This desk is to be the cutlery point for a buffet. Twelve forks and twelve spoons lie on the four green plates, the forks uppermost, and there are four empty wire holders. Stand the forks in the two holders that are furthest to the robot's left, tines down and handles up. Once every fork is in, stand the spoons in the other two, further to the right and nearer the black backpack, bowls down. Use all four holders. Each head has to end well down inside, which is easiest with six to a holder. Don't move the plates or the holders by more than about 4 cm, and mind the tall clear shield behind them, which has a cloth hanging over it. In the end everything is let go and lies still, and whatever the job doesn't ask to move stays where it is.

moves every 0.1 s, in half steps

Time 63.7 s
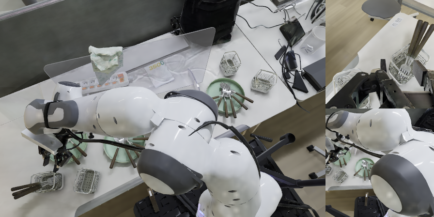C568 R393705267467565432410500543049e508599270

R603536522541462483512
R604530524541460485507
R608526524541460487513
R608524524541460489507
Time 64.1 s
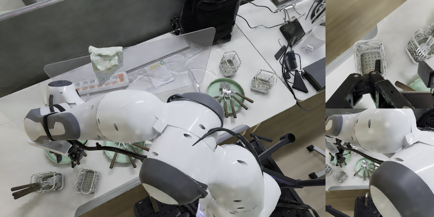C568 R406710271485580442403501526063e510596266

R610524524541458493512
R610524524542456495507
R610526526542456499514
R608526528542454503509
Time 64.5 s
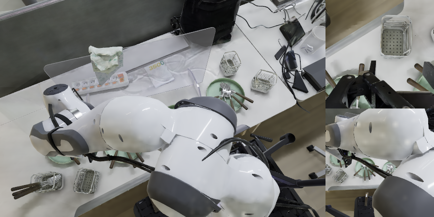C568 R420713275499590457400503508076e514591261

R608526526542454505514
R608524526542452507507
R608522526541452509508
R608520526539450511500
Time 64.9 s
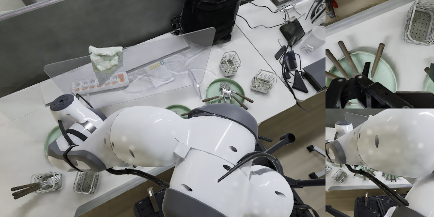C568 R434716280504597475401502490088e521585254

R608518524539450511500
R606516524537450513500
R581510514527460510500
R573506512523462510500
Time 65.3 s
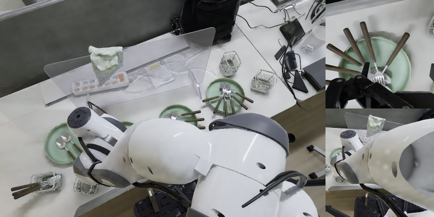C568 R445719284504599490403501474089e527581249

R563506513523464510500
R559506514521466510500
R551506510517470509500
R546506507515472509500
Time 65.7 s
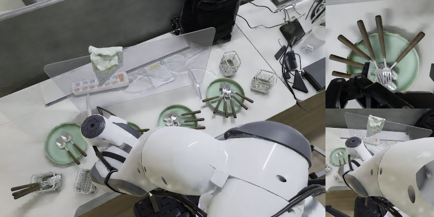C568 R454720286500600500407500463089e533579244

R537504509514474507500
R533502509514476507500
R529502508512478505500
R525502508510478505500
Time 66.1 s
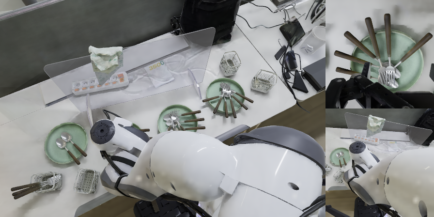C568 R458720287498600505409500458089e536578242

R525502508510480505500
R523502510510480505500
R521502510510480505500
R517502507508482503500
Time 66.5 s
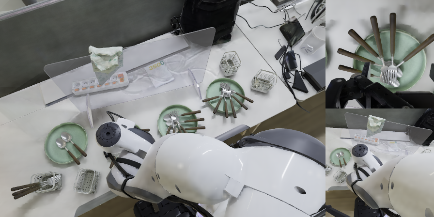C568 R460721287496600507411500455089e537577241

R512502505506484502500
R508500505504486502500
R506500504504486502500
R506500504504486502500
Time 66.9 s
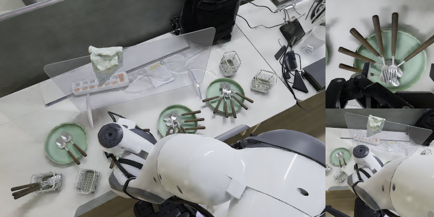C568 R461720288496600508412500453089e538577241

R506500502504490500500
R504500500502494500500
hold
hold
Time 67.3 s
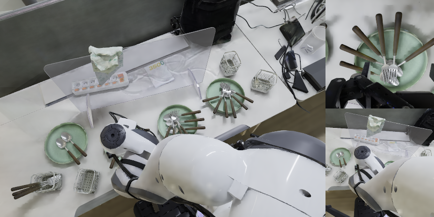C568 R461721288495599509414500449089e538577240

hold
hold
hold
hold
hold
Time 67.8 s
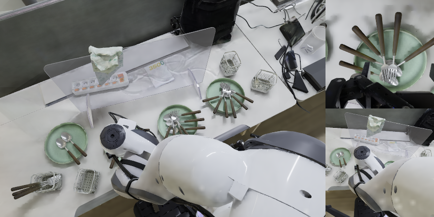C568 R461720288495599509414500449089e538577240

R503518490500500500460
R505536480500500500460
R509558467500502500460
R511578457498504500460
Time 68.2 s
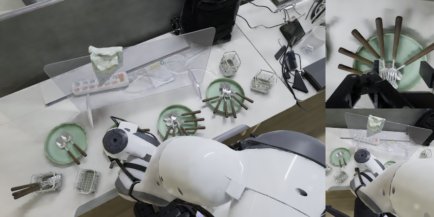C568 R463724285494599510415501448059e537577241

R509590455498504500469
R507598454496504500479
R502576468496506500490
R500574478496506500500
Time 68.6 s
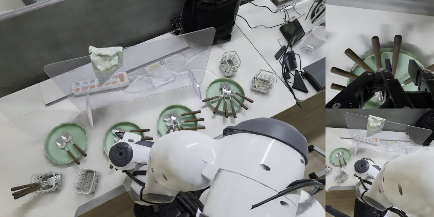C568 R465733279494599510415501447033e532579246

R497568486496506500500
R495566488498506500500
R493554489498506500500
R488550495498506498500
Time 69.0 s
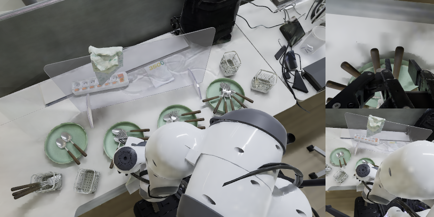C568 R466741277494599509415500448033e526582252

R486546499
R486544503
R488542503
R490538505
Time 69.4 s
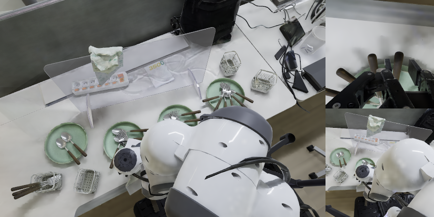C568 R466744276494599509415500448033e522584254

R490538505
R489536507
R489538507
R491532507
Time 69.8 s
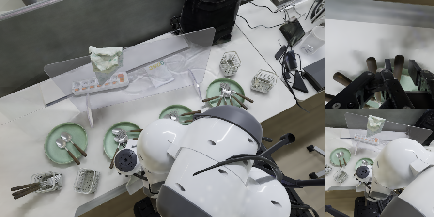C568 R466747276494599509414499448033e519586255

R491528507
R491522507
R491518507
R491516507
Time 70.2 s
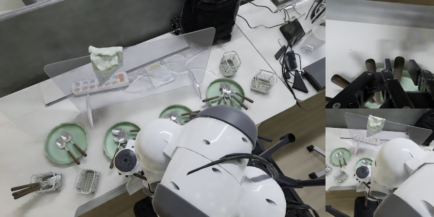C568 R466749276494599508414499448033e517587255

R493516508
R493516508
R496512506
R498508502
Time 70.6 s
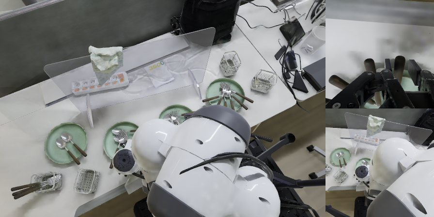C568 R465750277495599509414500450033e515588256

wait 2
R500496500
R500496500
R502496500
R502496500
R502496500
R502496500
R502496500
R502496500
R502496500
R502496500
R502496500
R502496500
R502496500
R502496500
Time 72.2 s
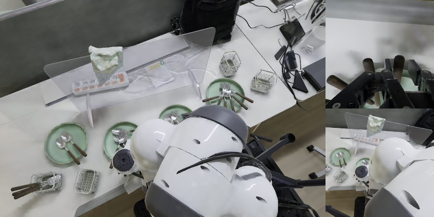C568 R464751277495599509414500450033e514589256

R504498498
R504500498
R504500498
hold
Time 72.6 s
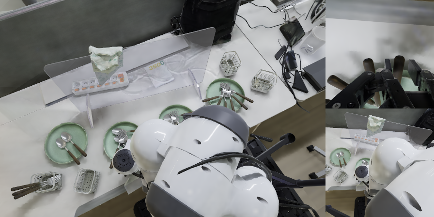C568 R464751277495599509414500450033e515589256

hold
hold
hold
R502500500500500500467
R500500500500500500467
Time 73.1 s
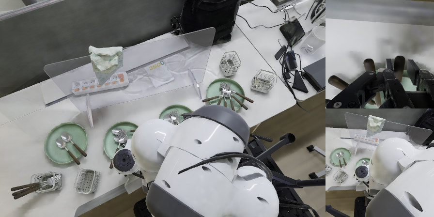C568 R465751277495599509414500450030e515589256

R500500500500500500471
R500500500500500500481
R500500500500500500486
R500500500500500500486
R500500500500500500486
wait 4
R500492500
R500484500
